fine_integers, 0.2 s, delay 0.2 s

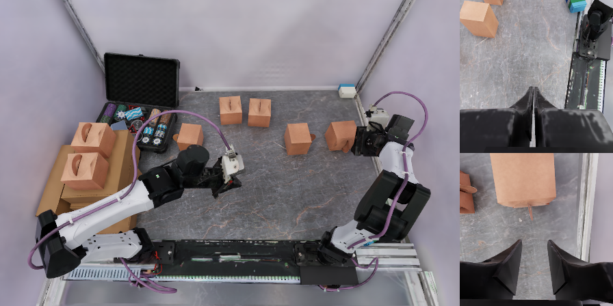R 357 -457 121, 65 2 -76, 1 -100 -1, 40. L 164 -13 239, 20 -87 -46, -97 -22 0, 0. Camera -139 -8 952, 50 3 -87, 2 -100 -2
35679,-45689,12125,-29308,-64,-10869,3991,16362,-1263,23925,17516,-13927,10681,0

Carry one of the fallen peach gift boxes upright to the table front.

35816,-45025,12682,-28920,-576,-11471,3956,16336,-1264,23916,17513,-13933,10661,0
